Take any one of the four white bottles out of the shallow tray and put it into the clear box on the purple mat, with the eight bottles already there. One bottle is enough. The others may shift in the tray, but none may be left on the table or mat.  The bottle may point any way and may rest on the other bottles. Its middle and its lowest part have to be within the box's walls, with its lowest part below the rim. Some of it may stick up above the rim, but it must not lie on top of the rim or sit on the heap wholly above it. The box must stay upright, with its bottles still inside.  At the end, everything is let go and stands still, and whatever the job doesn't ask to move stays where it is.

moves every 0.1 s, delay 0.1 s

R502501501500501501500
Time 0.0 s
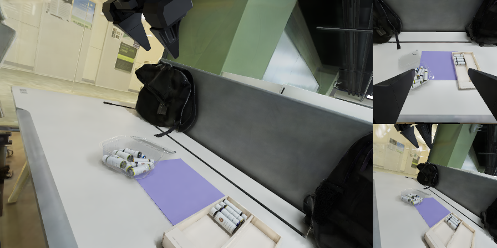C514 R487493344557561555570499428087

R507502502501504503500
R516504505502507506500
R523507508503511509500
R531511511503514511500
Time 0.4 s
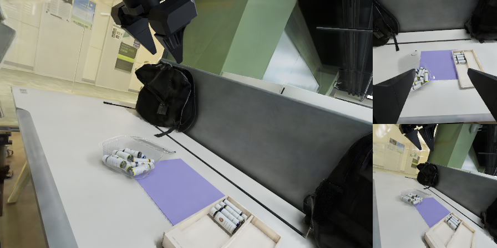C514 R491495346557564552565505424086

R536516512504517513500
R542522512504520514500
R546528512505522515500
R550534511505524516500
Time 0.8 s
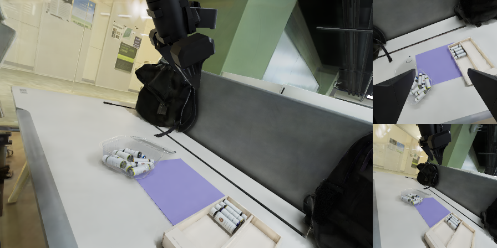C514 R506503350556572542542519411086

R551540508505526516500
R551546506505527516500
R550552502505528515500
R548556499505528514500
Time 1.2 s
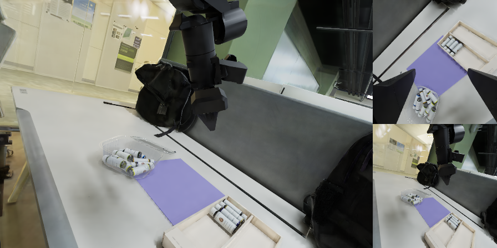C514 R525522353551582527502530405086

R544558495504528513500
R538558493503526511500
R533555491503524510500
R527552489503522508500
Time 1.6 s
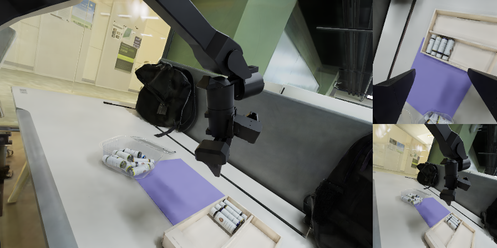C514 R541546350543589513462531413086

R521546490503520507500
R516539490502516505500
R512528492501512504500
R506516495500507502500
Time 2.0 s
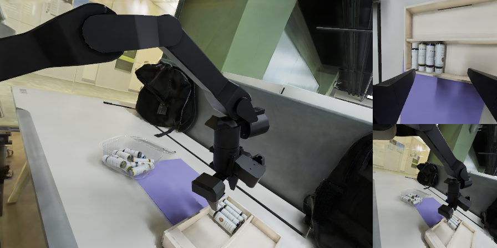C514 R548565346536593505438528427086

R504504498
hold
hold
hold
